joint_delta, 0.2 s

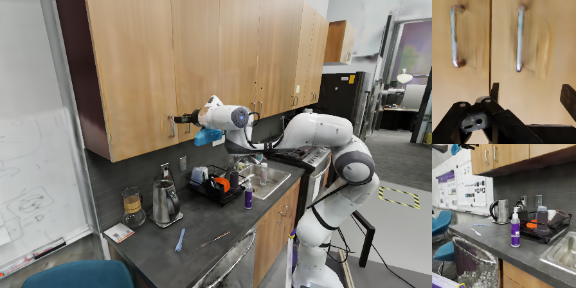R joints -22 -27 21 -114 -61 154 71, 602 1 788, 88 -46 -14, 46 89 -1, 71. Camera 160 821 951, 31 -90 -30, -95 -33 0

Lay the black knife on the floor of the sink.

R522456483449529489490501
